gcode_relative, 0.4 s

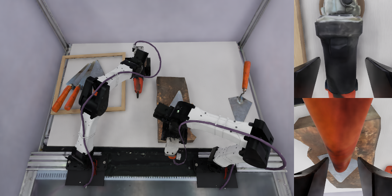R 144 -111 119, -2 2 -100, 14 99 2, 55. L 512 74 50, 68 2 -74, 2 -100 -1, 87. Camera -142 -19 964, 46 4 -88, 2 -100 -3

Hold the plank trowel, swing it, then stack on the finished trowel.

T1 G91 G1 X-0.3 Y0.0 Z-1.1 A0.0 B0.0 C0.0 S54.2
T2 G91 G1 X-0.3 Y0.2 Z-5.0 A0.1 B0.0 C-0.3 S87.8
